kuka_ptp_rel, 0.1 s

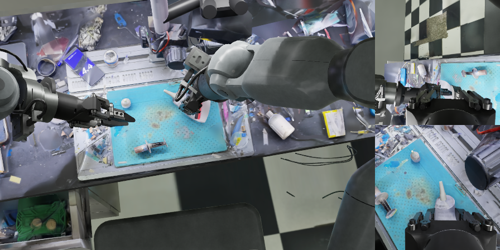R joints 56 69 -124 100 118 -20 -5, 475 -65 28, 13 29 -95, 81 -58 -7, 39. L joints -57 -39 109 -104 15 -45 4, 404 63 176, -12 -74 -66, -4 67 -74, 24. Camera 115 -22 1209, 25 -3 -97, -13 -99 0

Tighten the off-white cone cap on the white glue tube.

R: PTP_REL {A1 -0.02, A2 0.01, A3 0.00, A4 0.02, A5 0.04, A6 0.05, A7 0.12}
R: GRIP(65.0)
L: PTP_REL {A1 -1.40, A2 -1.73, A3 2.31, A4 0.18, A5 -11.88, A6 2.78, A7 5.46}
